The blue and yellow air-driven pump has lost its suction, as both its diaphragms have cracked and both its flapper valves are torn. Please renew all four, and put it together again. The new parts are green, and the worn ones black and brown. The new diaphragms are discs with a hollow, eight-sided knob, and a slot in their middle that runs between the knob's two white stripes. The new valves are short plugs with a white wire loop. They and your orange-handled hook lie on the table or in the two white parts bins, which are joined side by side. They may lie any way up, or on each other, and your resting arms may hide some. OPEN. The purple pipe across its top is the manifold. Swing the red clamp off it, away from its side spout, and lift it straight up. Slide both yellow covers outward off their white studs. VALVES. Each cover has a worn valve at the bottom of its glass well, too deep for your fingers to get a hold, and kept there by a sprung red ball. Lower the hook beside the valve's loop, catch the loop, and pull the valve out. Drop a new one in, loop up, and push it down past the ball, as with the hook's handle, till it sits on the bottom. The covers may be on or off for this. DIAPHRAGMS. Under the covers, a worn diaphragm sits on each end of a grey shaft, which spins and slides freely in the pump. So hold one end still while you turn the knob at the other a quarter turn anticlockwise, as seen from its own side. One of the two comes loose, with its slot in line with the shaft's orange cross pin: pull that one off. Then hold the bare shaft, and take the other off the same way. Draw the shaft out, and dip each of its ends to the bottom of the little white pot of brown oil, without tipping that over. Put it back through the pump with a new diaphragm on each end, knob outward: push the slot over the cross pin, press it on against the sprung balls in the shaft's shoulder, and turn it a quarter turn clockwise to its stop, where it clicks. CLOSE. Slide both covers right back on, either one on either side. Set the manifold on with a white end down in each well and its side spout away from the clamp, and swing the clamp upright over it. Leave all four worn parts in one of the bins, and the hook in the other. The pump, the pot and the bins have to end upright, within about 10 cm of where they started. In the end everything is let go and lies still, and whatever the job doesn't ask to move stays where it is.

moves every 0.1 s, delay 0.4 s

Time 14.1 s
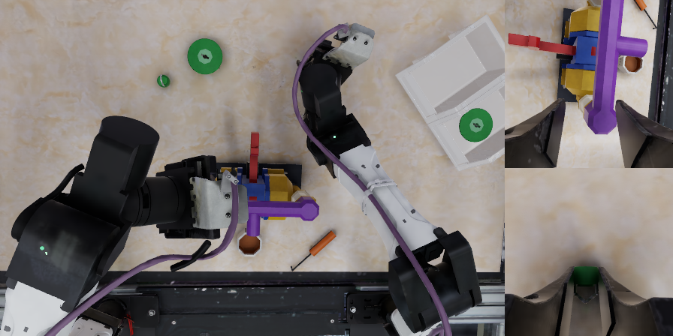C597 R540691289520551583594513469025 L488637222570571491505483402052

L499500494511504500500
L500499495510503500500
L501497498509502500500
L502497500507501500500
L502498501506501500500
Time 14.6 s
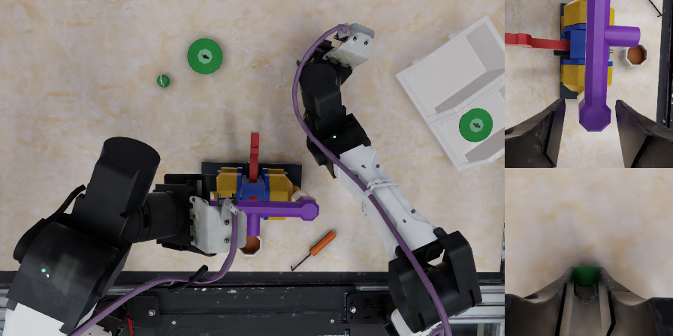C597 R540691289520551583594513469025 L487639218569572493499491400052

L502498501505500500500
L502498501505500500500
L502498500504500500500
L502498500504500500500
L501498500
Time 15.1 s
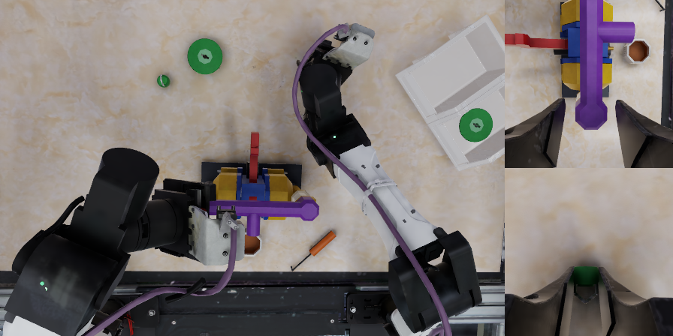C597 R540691289520551583594513469025 L486638218568573494497494400052

hold
hold
hold
hold
hold
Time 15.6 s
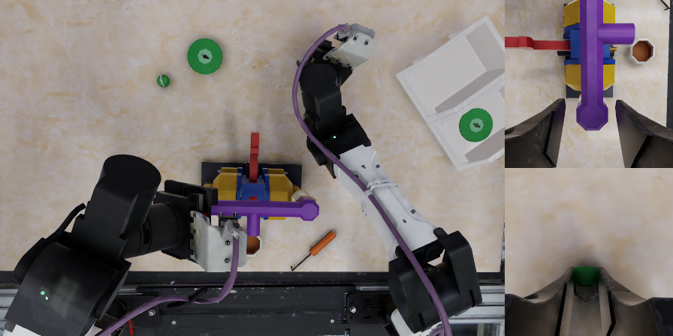C597 R540691289520551583594513469025 L487638218568573497496499400052

hold
R498487492 L504504499
R496474485 L508506498500500499500
R496467483 L510507498
R490457481500502505490 L512508499
R485449482500505509490 L513506501503500498500
R487459483497510514490 L513506502503499498500
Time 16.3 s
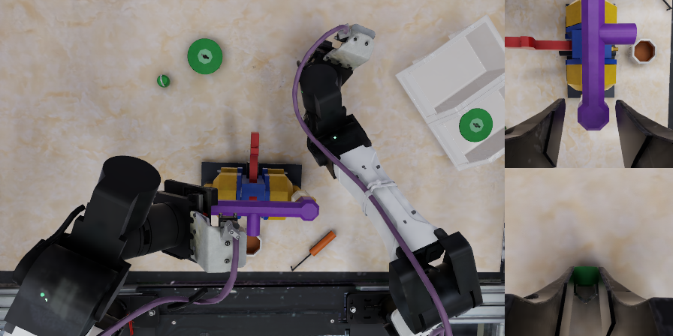C597 R542691287521553582594511468025 L487639218568573497497499400052

R489470485494514517490 L513506502503499498500
R490480490492516520490 L513504504503499499500
R490487490491517521490 L512504504503499499500
R490489489490517522490 L512505504503499499500
R489491490489517523490 L511508504
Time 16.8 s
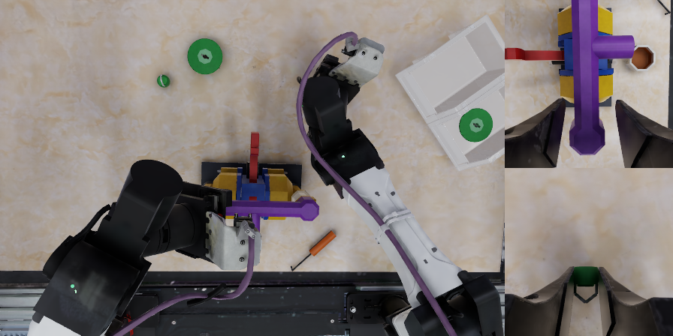C597 R541681277524562575591512461025 L492644216568573496496498400052

R488493490489518523490 L511509504
R490496491488518523490 L512508505
R491500490487518523490 L509506505
R491504489485518522490 L506504505
R490507488485518522490 L503503505
